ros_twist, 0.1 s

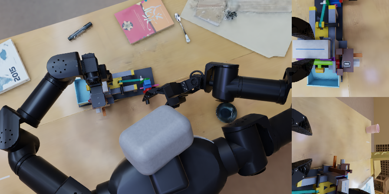R 244 -36 159, 0 80 -61, 100 0 0, 55. L 410 99 144, 1 0 -100, 17 99 0, 41. Camera 96 24 1403, 15 -6 -99, -35 -94 0

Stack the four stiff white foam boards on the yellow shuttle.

right_twist: {linear: {x: 0.000, y: 0.000, z: 0.000}, angular: {x: 0.00, y: 0.00, z: 0.00}}
right_gripper: {position: 0.055}
left_twist: {linear: {x: -0.003, y: -0.003, z: -0.009}, angular: {x: 0.00, y: 0.00, z: 0.00}}
left_gripper: {position: 0.035}
